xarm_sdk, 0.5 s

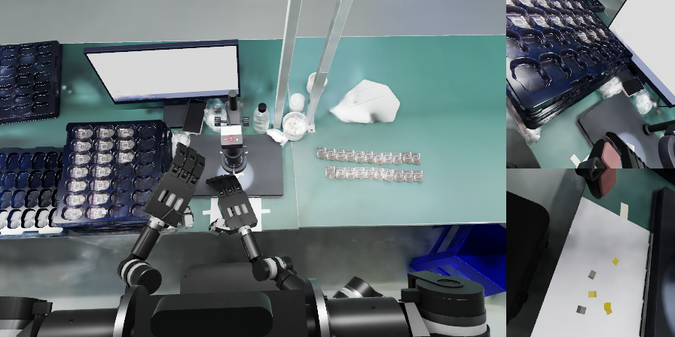R 390 59 43, 22 94 -28, 75 -34 -56, 117, tips -36 85 167, 68 209 226, 65 237 201, 65 256 169. L 425 166 262, 23 -68 -70, -96 -29 -4, 118, tips -31 -92 165, 54 -217 211, 51 -244 186, 49 -262 153. Camera 60 -48 1466, 34 -2 -94, -4 -100 1
right.set_servo_cartesian([390.3, 59.2, 43.4, -116.6, -51.2, 8.3])
right.set_gripper_position(850)
right.move_thumb(-36.3, 84.8, 167.0)
right.move_index(68.0, 209.3, 225.8)
right.move_middle(64.6, 236.9, 201.1)
right.move_ring(64.9, 256.2, 168.8)
left.set_servo_cartesian([424.6, 165.5, 261.8, -176.9, -45.7, -75.6])
left.set_gripper_position(820)
left.move_thumb(-31.0, -92.0, 164.7)
left.move_index(53.6, -216.9, 210.8)
left.move_middle(51.1, -244.1, 185.8)
left.move_ring(49.0, -261.7, 153.2)

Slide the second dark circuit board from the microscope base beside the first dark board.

right.set_servo_cartesian([388.7, 62.9, 44.2, -116.6, -51.3, 8.3])
right.move_thumb(-36.1, 84.7, 167.3)
right.move_index(67.2, 209.1, 225.7)
right.move_middle(63.8, 236.7, 201.0)
left.set_servo_cartesian([424.4, 165.4, 261.6, -176.9, -45.8, -75.5])
left.set_gripper_position(818)
left.move_thumb(-30.2, -92.7, 164.2)
